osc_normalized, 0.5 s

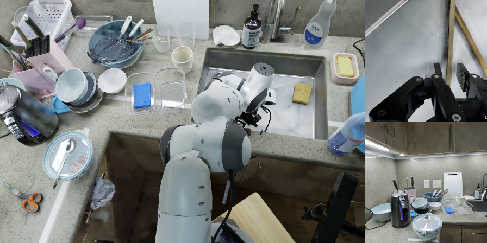R 414 -534 -137, -2 14 -99, 99 15 0, 27. Camera 50 -117 964, 42 -15 -89, -53 -84 -11

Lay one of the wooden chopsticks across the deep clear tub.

[0.001, -0.003, -0.070, 0.000, 0.000, 0.000, 0.39]
